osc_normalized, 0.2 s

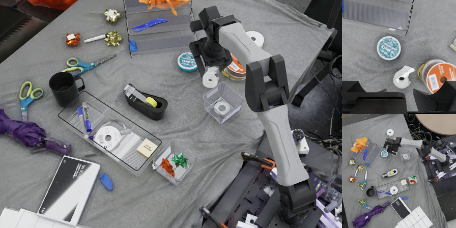R 447 -283 74, 26 -16 -95, -55 -84 -1, 66. Camera 55 479 1151, 32 -43 -85, -80 -59 0

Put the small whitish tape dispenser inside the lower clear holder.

[-0.002, -0.002, -0.006, 0.002, 0.001, -0.004, -0.78]
